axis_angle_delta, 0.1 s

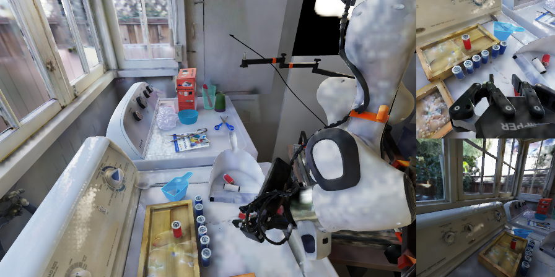R 350 326 91, 68 -30 -67, -36 -93 6, 44. Camera 385 679 558, 12 -83 -54, -99 -15 0

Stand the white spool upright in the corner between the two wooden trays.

position: -1.5 -4.4 0.4; rotation: 0.13 0.48 0.87 5.1; gripper: 4.4
